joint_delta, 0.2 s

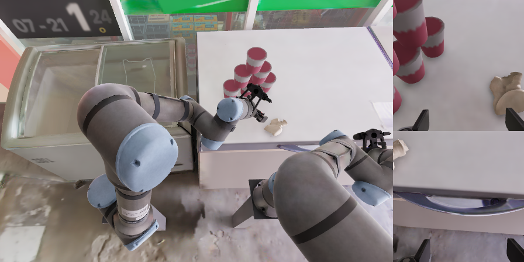R joints -149 -68 -149 -40 115 -60, 142 -578 117, 47 3 -88, 7 -100 0, 88. L joints -137 -109 -120 3 91 1, 351 -259 148, 48 -49 -72, -73 -68 -3, 88. Camera -180 -9 938, 48 1 -88, -2 -100 -2

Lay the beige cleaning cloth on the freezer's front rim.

L418451491578517463501
